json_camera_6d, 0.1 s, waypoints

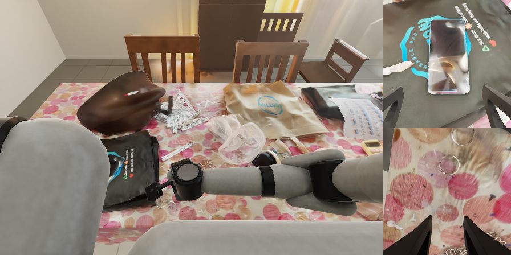R -24 222 631, 4 69 72, -37 -66 65, 35. L -364 173 595, 22 0 97, 95 21 -22, 88. Base. Camera 658, 0 -70 -71
{"right": {"position": [-0.024, 0.222, 0.631], "rotation": [-0.927, 0.296, -0.229, -0.372, -0.659, 0.654], "gripper": 0.035}, "left": {"position": [-0.364, 0.173, 0.595], "rotation": [0.208, -0.977, -0.049, 0.952, 0.214, -0.218], "gripper": 0.088}, "base": [0.000, 0.000, 0.000]}

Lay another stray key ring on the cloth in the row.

{"right": {"position": [0.019, 0.210, 0.636], "rotation": [-0.930, 0.316, -0.187, -0.357, -0.662, 0.659], "gripper": 0.035}, "left": {"position": [-0.363, 0.173, 0.596], "rotation": [0.217, -0.975, -0.050, 0.950, 0.223, -0.219], "gripper": 0.090}, "base": [0.000, 0.000, -0.001]}
